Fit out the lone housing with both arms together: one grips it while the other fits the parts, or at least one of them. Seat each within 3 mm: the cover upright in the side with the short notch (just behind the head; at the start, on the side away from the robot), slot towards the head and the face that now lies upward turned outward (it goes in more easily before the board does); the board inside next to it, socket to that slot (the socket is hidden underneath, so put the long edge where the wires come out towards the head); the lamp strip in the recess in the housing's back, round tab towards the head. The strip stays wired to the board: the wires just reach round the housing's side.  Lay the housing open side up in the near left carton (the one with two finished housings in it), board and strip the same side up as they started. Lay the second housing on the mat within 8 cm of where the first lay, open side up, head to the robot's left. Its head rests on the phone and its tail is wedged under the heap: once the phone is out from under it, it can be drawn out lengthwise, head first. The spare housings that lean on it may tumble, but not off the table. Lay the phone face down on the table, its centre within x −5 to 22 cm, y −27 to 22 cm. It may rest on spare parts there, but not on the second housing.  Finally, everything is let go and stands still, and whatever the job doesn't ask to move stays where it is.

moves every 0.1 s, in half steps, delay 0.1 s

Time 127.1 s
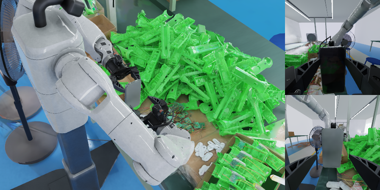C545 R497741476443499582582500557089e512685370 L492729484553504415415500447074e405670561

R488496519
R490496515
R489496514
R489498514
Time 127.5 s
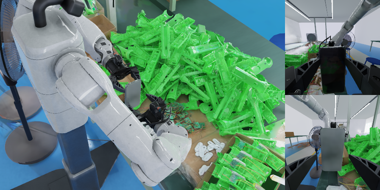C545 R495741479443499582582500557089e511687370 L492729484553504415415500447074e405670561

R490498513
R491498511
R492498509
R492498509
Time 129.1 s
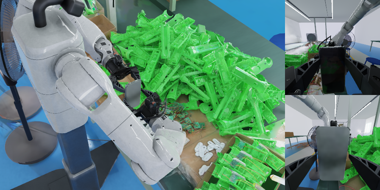C545 R491740486443499582582500557089e511690373 L492729484553504415415500447074e405670561

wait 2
R499500502500502500460
R499500502500502500460
R498500499500500500460
R501500498500500500460
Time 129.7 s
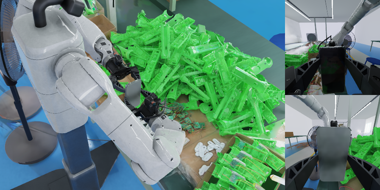C545 R490740486444499583583500556074e511690373 L492729484553504416415500447074e405670561

R501500498500500500460
R500500500500500500460
hold
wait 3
L500500500500500500516
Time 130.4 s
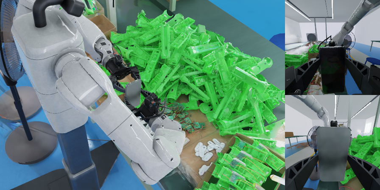C545 R490740486444499583583500556074e511690373 L492729484553504416415500447074e405670561

L500500500500500500516
L500500500500500500514
L502504504
L502502504
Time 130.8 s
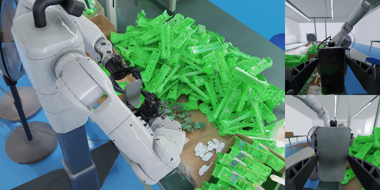C545 R490740486444499583583500556074e511690373 L492729483553504415415500447088e405669561

L501502503
hold
L493492515
L484480525
L481474535
L481472535
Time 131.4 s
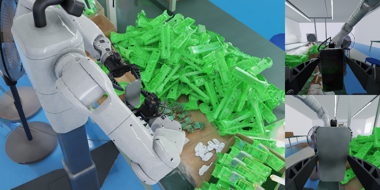C545 R490740486444499583583500556074e511690373 L490727487553504415415500447088e403668562

L489484521
L497494508
hold
hold
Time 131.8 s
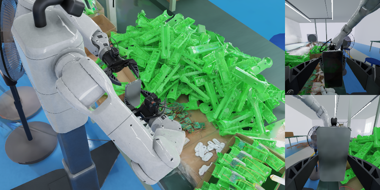C545 R490740486444499583583500556074e511690373 L488724490553504415415500447088e399664562

L493502515503502502500e493492500
L479506553516504505500e470474503
L461506605530504509500e441450501
L444496647538500512500e415436492
L428482665538496514500e398438479
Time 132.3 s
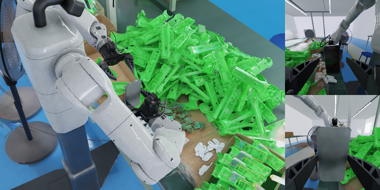C545 R490740486444499583583500556074e511690373 L481725502549518415413502451088e391659562

L416468657532494517500e394450467
L415458633523490516500e400468459
L429458599514490511500e419482459
L450476558507492507500e450492471
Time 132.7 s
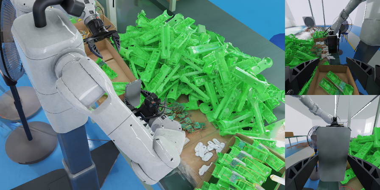C545 R490740486444499583583500556074e511690373 L464720530547540421414500449088e373650557

L481488526e478500486
L497494508
hold
hold
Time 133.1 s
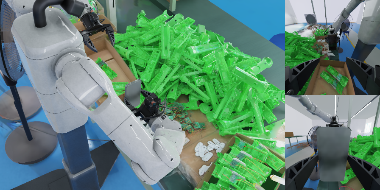C545 R490740486444499583583500556074e511690373 L460717535548542423416500446088e368649553

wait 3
R500498504e502500501
R496496518496500502490e506500509
R488490538491502506490e514498518
R478484555488500511490e521496530
